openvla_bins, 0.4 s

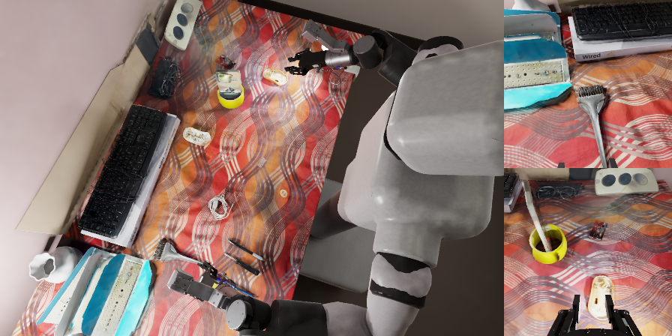R 129 -345 1033, -75 -8 66, 34 -90 28, 30. L -157 309 881, -57 -3 82, 42 -87 26, 56. Camera 1025, 0 -30 -95

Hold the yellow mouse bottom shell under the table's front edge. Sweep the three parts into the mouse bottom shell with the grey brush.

128 136 145 126 136 140 108 117 119 138 124 130 120 203
